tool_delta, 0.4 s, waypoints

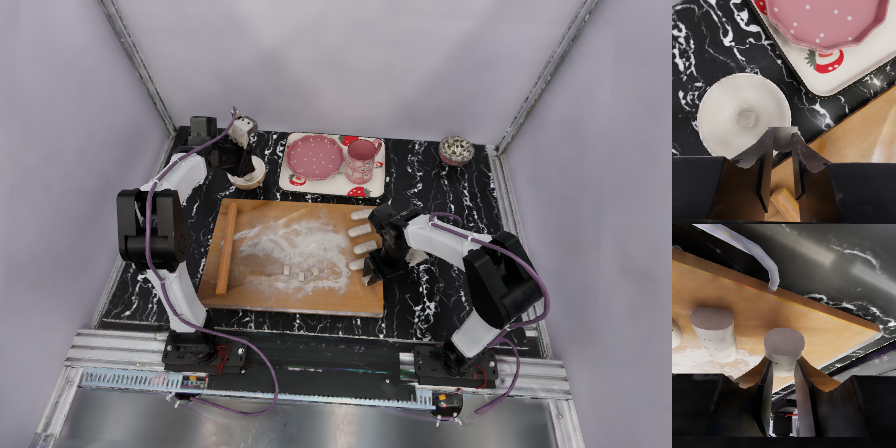R 112 887 355, -13 99 -7, 41 -1 -91, 18. L -231 801 665, 48 63 61, 79 -1 -61, 17. Camera 934, 2 86 51, 100 -2 0

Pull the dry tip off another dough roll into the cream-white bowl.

R502501511500500500482 L489464521501500500483
